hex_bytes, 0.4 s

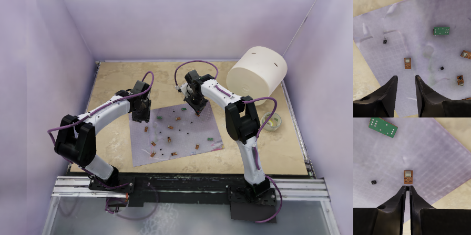R 84 882 522, -14 98 14, 70 0 72, 5. L -185 836 454, 3 94 34, 100 0 -8, 26. Camera 915, -3 87 48, 100 3 0

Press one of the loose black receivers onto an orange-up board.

7B47FD88181C7A4808FEF800800800800800800B2B
